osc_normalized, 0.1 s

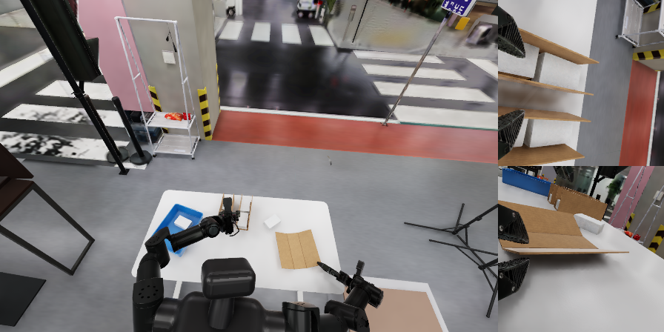R 391 -467 37, 57 74 -35, 10 -49 -87, 19. L 618 82 121, 71 9 -70, 17 -99 5, 65. Camera -95 -68 1330, 68 5 -73, 10 -99 3

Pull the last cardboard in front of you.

[-0.005, 0.010, 0.023, 0.009, -0.006, 0.004, 1.00, -0.044, 0.163, -0.021, -0.053, 0.060, 0.154, -0.78]
